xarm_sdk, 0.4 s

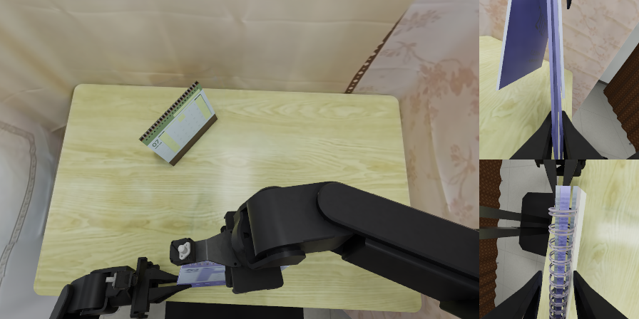R 351 -14 260, -39 28 -88, 92 14 -37, 34. L 293 88 152, 8 -99 -7, -92 -10 38, 9. Camera 431 -21 671, 22 0 -98, 0 -100 0
right.set_servo_cartesian([351.4, -14.0, 259.8, -157.2, -18.2, 91.3])
right.set_gripper_position(291)
left.set_servo_cartesian([293.4, 88.0, 152.1, 100.3, -67.5, -5.1])
left.set_gripper_position(73)

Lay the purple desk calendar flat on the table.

right.set_servo_cartesian([404.7, -34.8, 290.1, -160.0, -28.0, 92.3])
right.set_gripper_position(131)
left.set_servo_cartesian([278.9, 98.5, 161.5, 88.2, -55.2, 11.0])
left.set_gripper_position(0)
